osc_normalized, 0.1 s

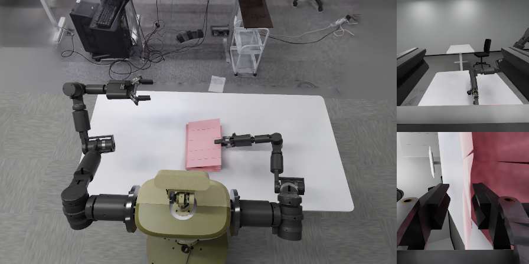R 459 -161 92, 2 94 -35, 0 -35 -94, 27. L 525 182 503, 0 -100 6, -100 0 -5, 76. Camera -142 -41 1379, 46 0 -89, 4 -100 2

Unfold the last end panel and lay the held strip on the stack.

[0.000, 0.000, 0.000, 0.000, 0.000, 0.000, 0.28, 0.000, 0.000, 0.000, 0.000, 0.000, 0.000, -1.00]
